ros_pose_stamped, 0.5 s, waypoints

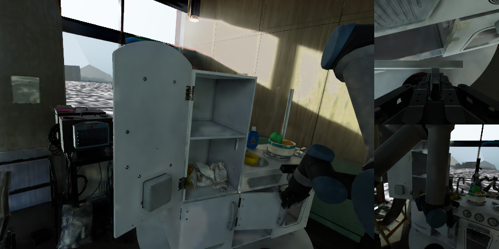R 418 -267 318, 29 -15 -94, -47 -88 0, 13. Camera 143 510 780, 78 -59 -21, -59 -80 8
pose: {position: {x: 0.4176, y: -0.2671, z: 0.3179}, orientation: {x: 0.956, y: -0.239, z: 0.163, w: 0.040}}
gripper: {position: 0.0125}

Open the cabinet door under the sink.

pose: {position: {x: 0.3917, y: -0.2451, z: 0.3189}, orientation: {x: 0.934, y: -0.320, z: 0.151, w: 0.050}}
gripper: {position: 0.0000}
